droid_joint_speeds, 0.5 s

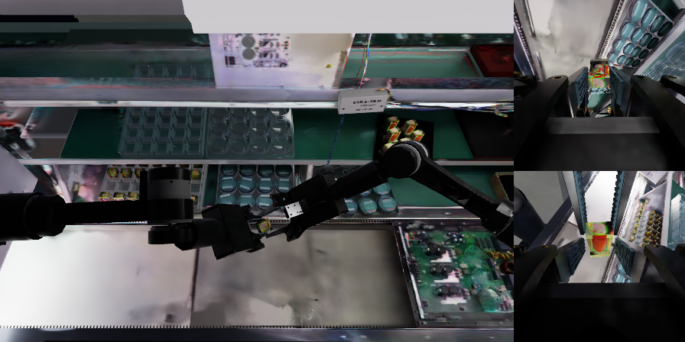R joints -7 33 -101 119 60 -83, 374 -90 268, -2 65 -76, 89 36 28, 45. L joints -12 80 -97 102 -68 -19, 358 -65 287, 39 -36 -85, 90 34 27, 31. Camera 58 -63 1016, 53 0 -85, 0 -100 0

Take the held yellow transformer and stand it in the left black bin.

[-0.04, 0.04, 0.02, -0.03, -0.04, 0.01, 0.64, 0.00, 0.00, 0.00, 0.00, 0.00, 0.00, 0.66]
